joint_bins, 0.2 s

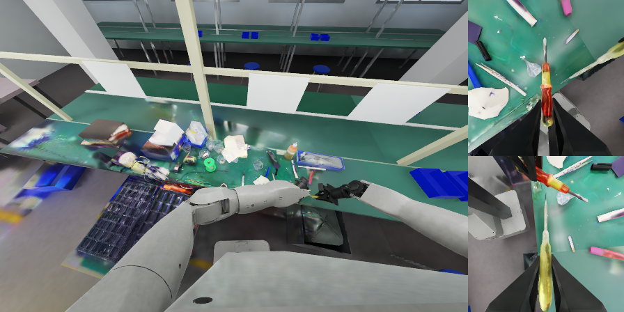R joints -8 -74 50 88 -20 -3 42, 385 -443 94, 10 44 -89, 96 -28 -3, 19. L joints 41 0 -89 -72 87 46 -46, 411 -292 94, 21 -24 -95, -73 -69 1, 19. Torso joints -83. Base. Camera 157 62 891, 56 0 -83, -2 -100 -1

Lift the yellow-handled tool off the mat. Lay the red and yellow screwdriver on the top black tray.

127 132 126 133 106 125 140 9 128 149 130 100 140 127 113 9 128 128 128 128
